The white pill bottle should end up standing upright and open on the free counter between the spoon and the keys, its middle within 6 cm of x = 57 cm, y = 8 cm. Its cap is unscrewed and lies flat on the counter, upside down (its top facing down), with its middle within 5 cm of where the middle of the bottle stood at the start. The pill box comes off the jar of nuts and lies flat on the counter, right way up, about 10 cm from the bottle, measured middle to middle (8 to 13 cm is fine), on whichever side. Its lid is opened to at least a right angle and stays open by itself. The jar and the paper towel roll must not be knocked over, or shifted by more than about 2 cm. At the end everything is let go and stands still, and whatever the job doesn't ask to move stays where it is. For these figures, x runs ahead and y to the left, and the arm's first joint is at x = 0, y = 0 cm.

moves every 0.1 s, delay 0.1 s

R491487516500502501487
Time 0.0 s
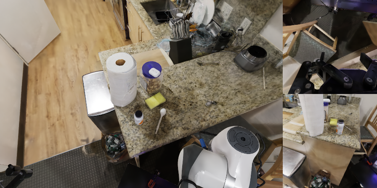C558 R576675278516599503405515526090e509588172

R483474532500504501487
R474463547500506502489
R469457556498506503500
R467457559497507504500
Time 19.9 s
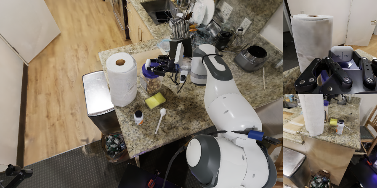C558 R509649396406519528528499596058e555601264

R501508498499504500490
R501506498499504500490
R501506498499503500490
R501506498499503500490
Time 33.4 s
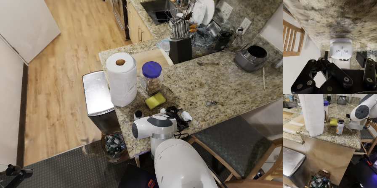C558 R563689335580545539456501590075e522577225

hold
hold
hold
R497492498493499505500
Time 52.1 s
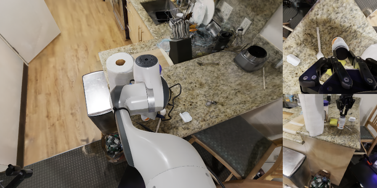C558 R508665335501600502411500545037e520576217

R542480521498517501490
R540483522498517501490
R542485523497517501490
R542487523497518501490
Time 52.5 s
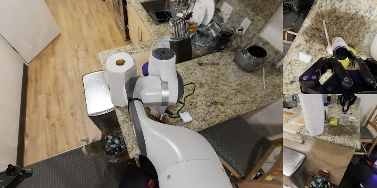C558 R519663339501600502419499558037e522576220

R542487523497517501490
R543488524498517502490
R544488524498518502490
R545489524498518502490
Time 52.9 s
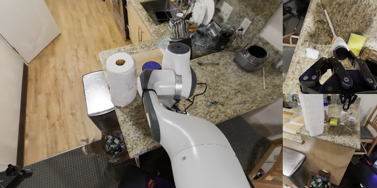C558 R534663345501600502432499573037e526577226

R546490525498517501490
R546490525497517501490
R543490524497515501490
R543492524497515501490
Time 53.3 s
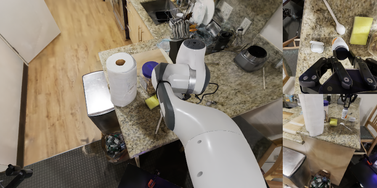C558 R545664350501600502444499583037e530578231

R544493525498515501490
R539493522498513502490
R538497521498511502490
R536500519497510501490
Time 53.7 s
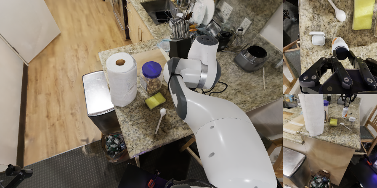C558 R558665356501600502457498590037e535580238

R533501517497508501490
R524498514498506501490
R516501511498504501490
R511502508
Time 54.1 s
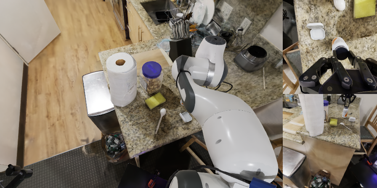C558 R565669358500600501463499593037e538582242

R508500507
R507499507
R507498507
R507497507
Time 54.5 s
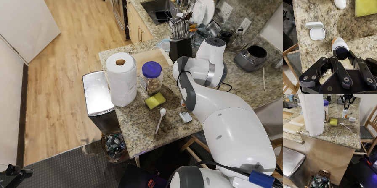C558 R566672358500600500464500593037e539583244

R507497507
R507499506
R506500506
R506501505
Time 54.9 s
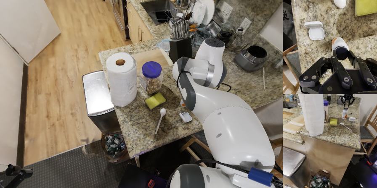C558 R566673359500600500464500593037e539584245

R506504504
R506504504
R506504503
R506504503
R506504503
R506504503
R506504503
R505504503
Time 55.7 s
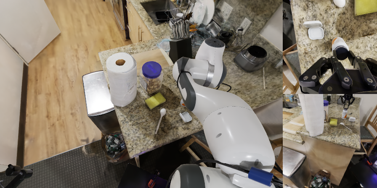C558 R566673359500600500464500593037e539584245

R504504503
R503504502
R503504502
R503504502
R503504502
R502504502
R502504502
R502504502
R502504502
R502504502
R502504502
R501505501499493500490
R500505500499486500490
R500505500499467500490
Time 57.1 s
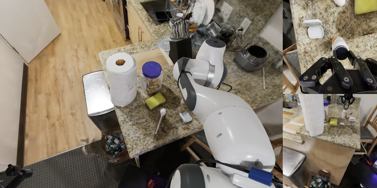C558 R567673360500600501463499593037e539584245

R500505500499452500490
R499505500499441501490
R498505499499437501490
R498505499499435501490
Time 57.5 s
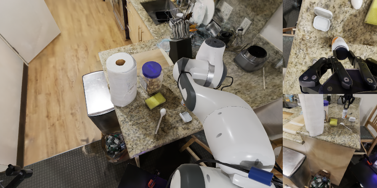C558 R568673360501600500426500568037e539584245

R497505499499434501490
R497505499499433501490
R497505498499433501490
R498505498499433501490
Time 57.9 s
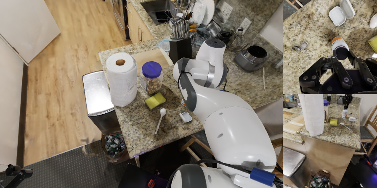C558 R568673360500600500400500501037e540584245

R498505498499433500490
R497505498499433500490
R497505498500433500490
R497506497499433501490
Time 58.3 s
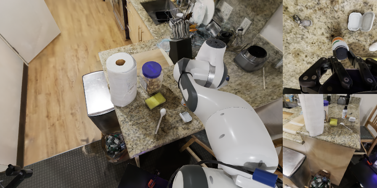C558 R568673361501600500421501439037e540584244

R497506497499433501490
R497503496499452501490
R496500497499471501490
R495500496499486501515
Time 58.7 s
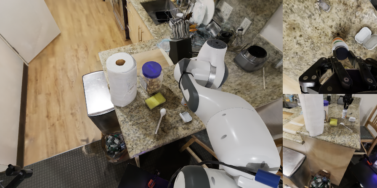C558 R568673361501600500461501408037e541584244

R495500496499492501515
R496500496499495501515
R497498497500496501508
R498493500501497501500
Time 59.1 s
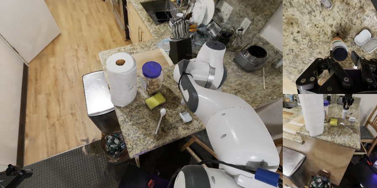C558 R567676360500600499465499406052e541584244

R499490501501497501500
R499489501
R499490501
R498491500
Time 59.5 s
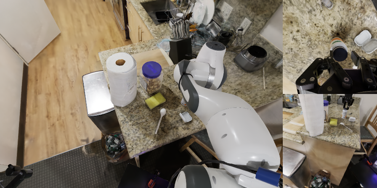C558 R567675360500600499467499406052e541584244

R498494499
R498497499
R497494498501500507500
R497489498503500513500
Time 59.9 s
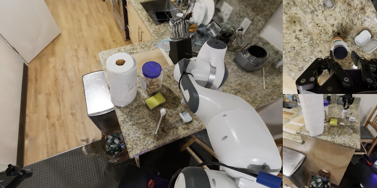C558 R567673360500600501468501405052e541583243

R498488499506500520500
R499488499507501523500
R499492499508500525500
R497496500508500525500
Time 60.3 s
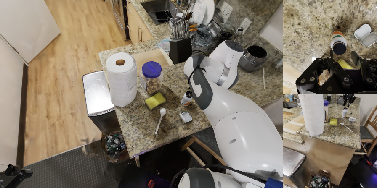C558 R566669360478597508467500405052e543583242

R496499501508500525515
R495502501507500526515
R495506501507500526512
R496508501507500526500
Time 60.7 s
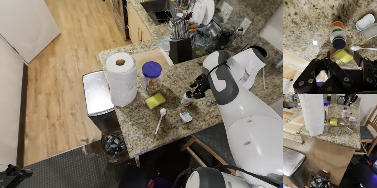C558 R565667360457589516468501405065e546583241

R497509502507500526500
R498509502508500526500
R498508502508500527500
R499508502508500527500
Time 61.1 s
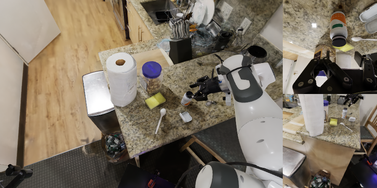C558 R564667360433570524468501405067e553586242

R499508502507500527500
R500508503507500527500
R500508504507500527500
R500508505508500527500
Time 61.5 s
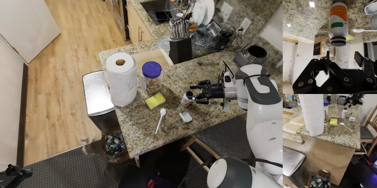C558 R564668360417548529467501406067e561590244

R500509505507500525500
R500511505506499522500
R500511505504499517500
R500509505502499511500
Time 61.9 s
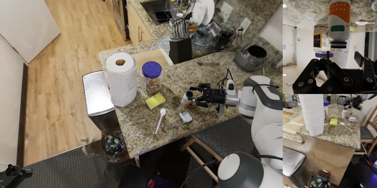C558 R564669360410528532467501406067e568595246

R500506505501499507500
R499504504500500503500
R499503503
R499504502
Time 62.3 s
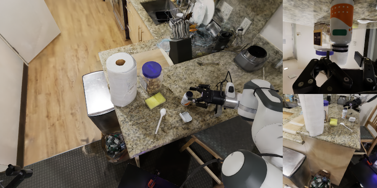C558 R564670361408521533467502406067e572598247

R499505501
R500505501
R500505501
R500504501
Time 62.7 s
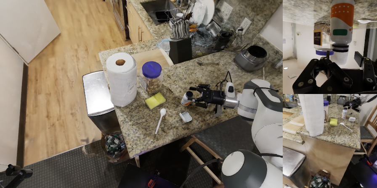C558 R564670361408521532467502406067e572599248

R500502501
hold
hold
hold
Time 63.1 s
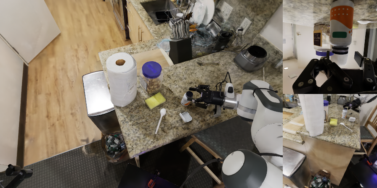C558 R564671361408521532467501406067e572599248

hold
hold
hold
hold
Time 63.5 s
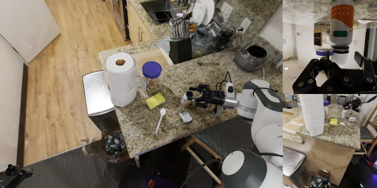C558 R564671361408521532467501406067e572599248

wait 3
R503501501
R505502502
R508502504
R506502503
